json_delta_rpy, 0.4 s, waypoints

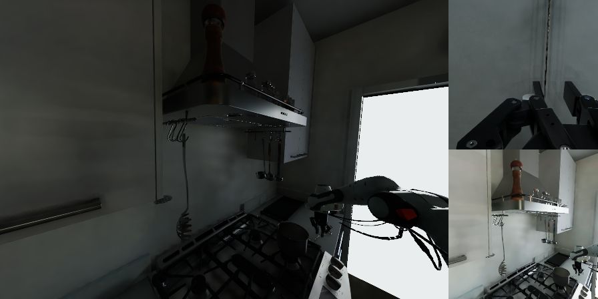R 603 -362 33, 0 -3 -100, -100 2 0, 31. Camera 94 637 677, 89 -45 -9, -45 -89 2

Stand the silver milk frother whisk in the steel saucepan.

{"arm": {"position": {"x": 3.6, "y": -2.3, "z": -19.7}, "rotation": {"roll": 0.0, "pitch": -0.1, "yaw": 0.8}}}
